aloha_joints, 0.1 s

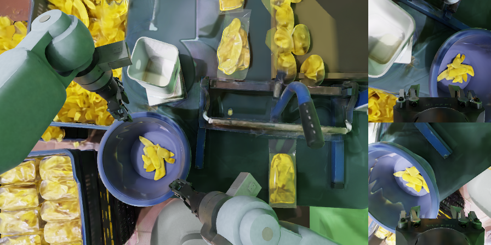R joints -26 63 -22 115 151 20 84, 324 71 170, -2 49 -87, -73 -60 -32, 61. L joints -41 -69 108 -51 -55 31 76, 545 213 167, -29 -9 -95, -91 -29 30, 58. Camera 463 -7 847, 7 9 -99, 1 -100 -9
[-0.707, -1.204, 1.889, -0.896, -0.965, 0.547, 1.324, 0.57, -0.446, 1.100, -0.391, 2.003, 2.641, 0.348, 1.472, 0.59]

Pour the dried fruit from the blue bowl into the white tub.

[-0.728, -1.235, 1.950, -0.896, -1.002, 0.534, 1.315, 0.57, -0.394, 1.090, -0.444, 1.987, 2.693, 0.383, 1.436, 0.58]
